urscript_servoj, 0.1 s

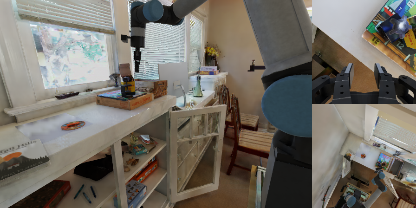R joints -201 -65 79 -106 -85 -60, 678 -93 228, 7 6 -100, 64 -77 -1, 32. Camera 134 534 270, 54 -79 -28, -83 -56 -4
servoj([-3.5050, -1.1425, 1.3860, -1.8535, -1.4900, -1.0541])
rq_move(158)

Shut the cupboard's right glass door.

servoj([-3.7015, -1.3468, 1.5651, -1.8434, -1.4538, -1.0822])
